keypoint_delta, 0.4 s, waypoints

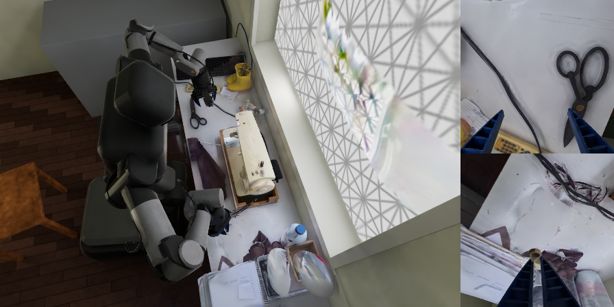R -21 1255 277, 24 95 -20, 58 3 81, 8. L -130 1278 974, 13 99 -6, -91 10 -40, 77. Camera 1381, 0 89 46, 100 0 0

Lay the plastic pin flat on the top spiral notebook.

R513501397476491468481490440 L443518451473490586446509536
